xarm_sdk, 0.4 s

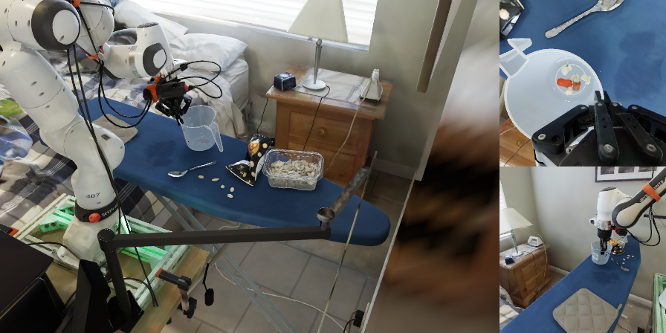R 399 -38 107, 8 -17 -98, -41 89 -19, 4. Camera -690 -792 914, 72 32 -61, 41 -91 0
arm.set_servo_cartesian([398.7, -37.9, 107.1, -169.2, -0.2, -155.1])
arm.set_gripper_position(35)

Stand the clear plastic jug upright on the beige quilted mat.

arm.set_servo_cartesian([371.0, 76.4, 134.3, -169.8, -0.2, -155.2])
arm.set_gripper_position(0)
